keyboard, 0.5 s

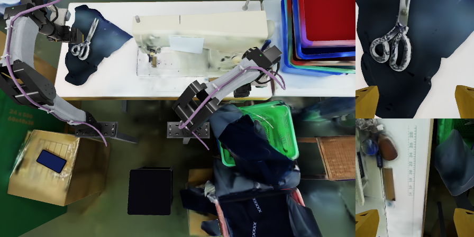R 243 721 298, 6 99 15, 3 15 -99, 67. L -493 688 513, 3 93 36, 99 0 -10, 71. Camera 873, -2 98 20, 100 2 0

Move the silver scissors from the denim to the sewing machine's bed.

R> d18 f24 s25 k2 e13 j3 x7 L> a8 f44 w41 k2 e2 x8
